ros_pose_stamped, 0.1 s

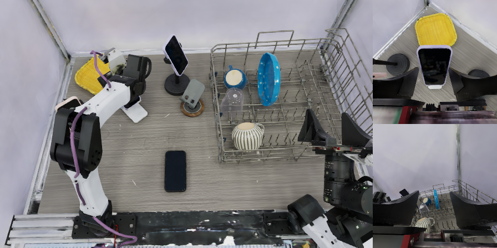R 177 -308 373, 89 -9 44, 1 -98 -21, 87. L 470 275 133, 63 56 -54, 65 -76 -2, 86. Camera -161 16 945, 50 2 -87, -1 -100 -3
right_pose: {position: {x: 0.1770, y: -0.3079, z: 0.3729}, orientation: {x: -0.522, y: 0.089, z: -0.846, w: 0.059}}
right_gripper: {position: 0.0870}
left_pose: {position: {x: 0.4704, y: 0.2752, z: 0.1328}, orientation: {x: -0.823, y: -0.301, z: -0.449, w: 0.175}}
left_gripper: {position: 0.0859}

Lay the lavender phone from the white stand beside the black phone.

right_pose: {position: {x: 0.1768, y: -0.3079, z: 0.3731}, orientation: {x: -0.521, y: 0.089, z: -0.847, w: 0.059}}
left_pose: {position: {x: 0.4736, y: 0.2725, z: 0.1287}, orientation: {x: -0.826, y: -0.295, z: -0.449, w: 0.168}}
left_gripper: {position: 0.0869}
